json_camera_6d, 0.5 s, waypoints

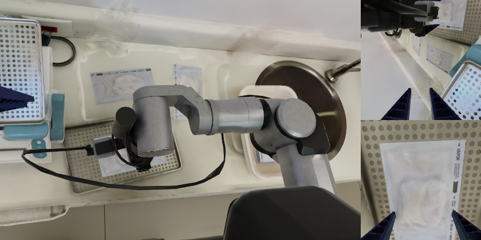R -127 76 834, -33 29 90, -26 -94 21, 76. L -285 -32 581, 61 0 79, -75 33 58, 27. Camera 852, 34 -28 -90
{"right": {"position": [-0.127, 0.076, 0.834], "rotation": [-0.906, 0.164, -0.390, -0.260, -0.943, 0.208], "gripper": 0.076}, "left": {"position": [-0.285, -0.032, 0.581], "rotation": [0.258, 0.945, -0.199, -0.748, 0.326, 0.578], "gripper": 0.027}}

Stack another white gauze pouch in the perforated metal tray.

{"right": {"position": [-0.097, -0.049, 0.827], "rotation": [-0.833, -0.072, -0.548, -0.089, -0.961, 0.261], "gripper": 0.082}, "left": {"position": [-0.285, -0.032, 0.581], "rotation": [0.258, 0.945, -0.199, -0.748, 0.326, 0.578], "gripper": 0.028}}
